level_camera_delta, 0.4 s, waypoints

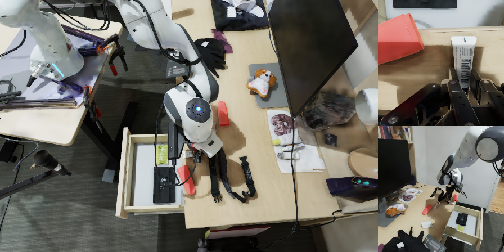R 29 905 336, 0 100 1, -5 -1 100, 19. Camera 919, 0 89 45, 100 0 0

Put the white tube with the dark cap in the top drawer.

R494461498500502500481
